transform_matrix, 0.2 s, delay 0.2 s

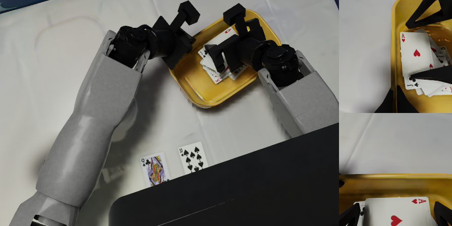R 495 -195 46, 69 25 -68, 28 -96 -6, 89. L 509 -115 60, 12 -71 -69, -95 -28 12, 4. Camera 158 54 990, 21 -7 -97, -32 -95 0
right matrix: 0.663 0.284 0.692 0.495 0.151 -0.957 0.249 -0.195 0.733 -0.061 -0.677 0.046; gripper: 0.089
left matrix: 0.272 -0.954 0.123 0.509 -0.643 -0.275 -0.715 -0.115 0.716 0.115 -0.688 0.060; gripper: 0.004

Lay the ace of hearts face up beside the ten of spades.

right matrix: 0.661 0.281 0.695 0.495 0.151 -0.958 0.244 -0.198 0.735 -0.056 -0.676 0.042; gripper: 0.090
left matrix: 0.272 -0.954 0.124 0.509 -0.643 -0.276 -0.714 -0.115 0.716 0.115 -0.689 0.060; gripper: 0.000
